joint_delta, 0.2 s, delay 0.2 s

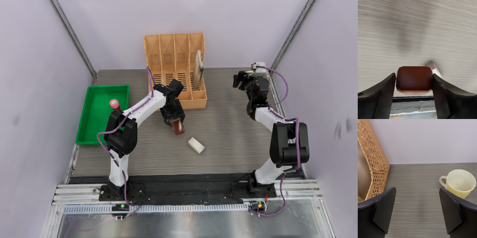R joints 0 95 55 36 -3 5, 509 -289 226, 100 6 -6, 5 -99 -9, 69. L joints -34 115 97 -60 2 -51, 322 48 105, 15 -14 -98, 28 -94 18, 51. Camera -168 37 972, 50 0 -86, -2 -100 -1

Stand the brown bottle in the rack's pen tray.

R500499500498501501501 L512384413693404644459
